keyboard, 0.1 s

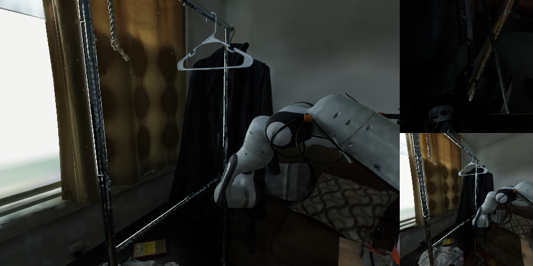R 159 589 978, -10 82 56, -64 38 -67, 76. Camera 838, 0 19 98, 100 1 0

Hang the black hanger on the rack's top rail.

> d3 r1 s4 k1 j1 x17
